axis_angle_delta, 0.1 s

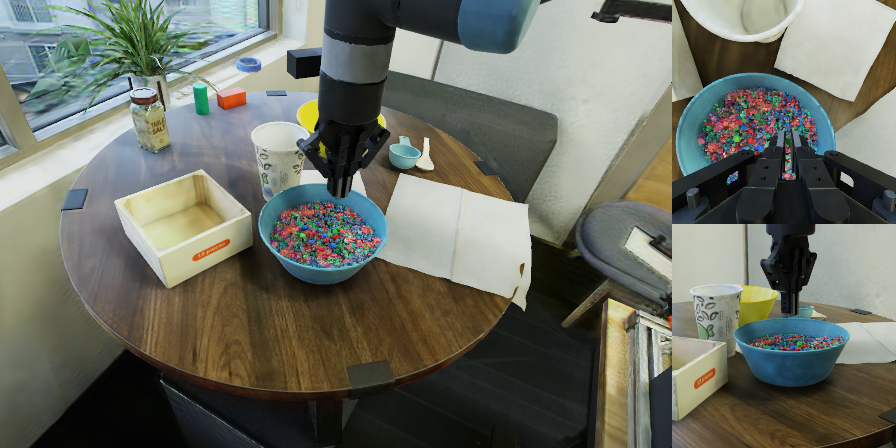R 620 124 103, 0 0 -100, -48 -88 0, 5. Camera 428 516 417, 32 -67 -66, -86 -51 10

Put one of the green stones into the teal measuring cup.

position: -0.5 -8.5 1.6; rotation: -0.03 -0.07 1.00 8.4; gripper: 0.0
